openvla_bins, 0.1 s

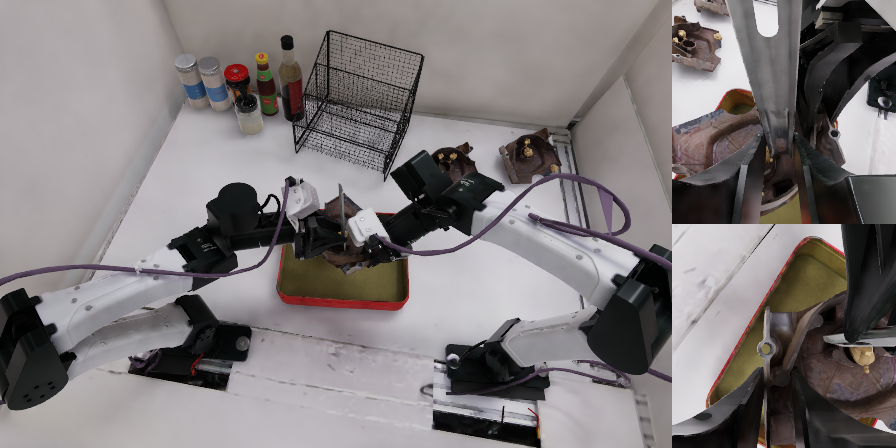R 57 65 722, -73 54 41, -45 -84 31, 23. L 4 14 698, 97 -12 21, 22 81 -54, 21. Camera 826, 2 -50 -86

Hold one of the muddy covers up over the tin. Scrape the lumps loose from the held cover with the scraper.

128 128 128 128 128 128 0 128 126 128 128 128 128 0
